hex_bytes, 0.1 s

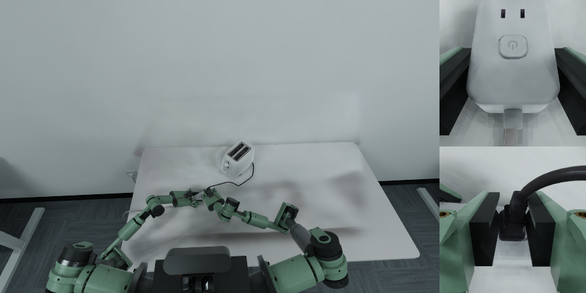R -57 1208 644, -30 60 74, 87 -15 47, 17. L -109 1251 619, 67 64 37, 48 0 -88, 49. Camera 1272, 1 77 64, 100 -2 0

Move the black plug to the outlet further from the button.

7F38018098028047F4F3E7FF7FB7FF80080080081B
